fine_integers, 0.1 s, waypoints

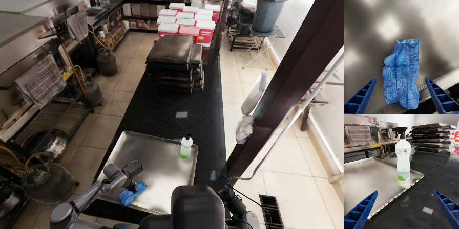R 350 -241 163, 86 49 -14, 49 -87 0, 100. L 345 281 102, 18 -18 -97, -71 -70 0, 86. Camera -61 57 1240, 67 -3 -74, -3 -100 2
35045,-24087,16324,-20779,-5391,-18053,9992,34546,28085,10150,27903,-11676,3623,8641

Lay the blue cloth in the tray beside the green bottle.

35030,-24081,16307,-20787,-5392,-18079,10100,35262,27364,7015,27825,-11618,3756,8492
